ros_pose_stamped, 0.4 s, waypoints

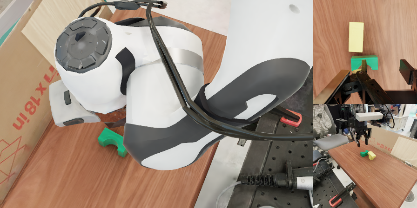R 553 61 109, -2 -19 -98, -99 10 0, 56. Camera 356 350 863, 20 -41 -89, -90 -44 0
pose: {position: {x: 0.5534, y: 0.0613, z: 0.1086}, orientation: {x: 0.666, y: -0.740, z: 0.067, w: 0.071}}
gripper: {position: 0.0557}

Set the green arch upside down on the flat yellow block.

pose: {position: {x: 0.5793, y: 0.0958, z: 0.0830}, orientation: {x: 0.647, y: -0.706, z: 0.197, w: 0.208}}
gripper: {position: 0.0884}
